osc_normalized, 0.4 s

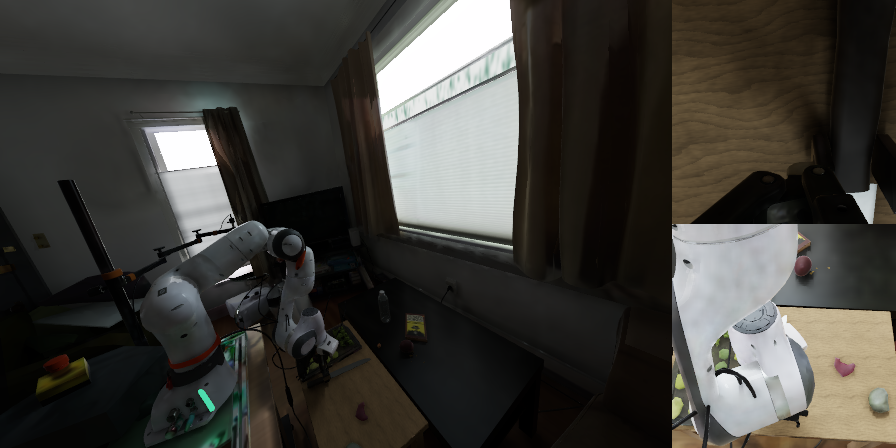R 356 72 44, -1 0 -100, 12 99 0, 23. Camera 255 -620 885, 37 90 -22, 89 -41 -18

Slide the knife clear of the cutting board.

[0.003, -0.020, -0.005, -0.001, 0.001, 0.030, 1.00]
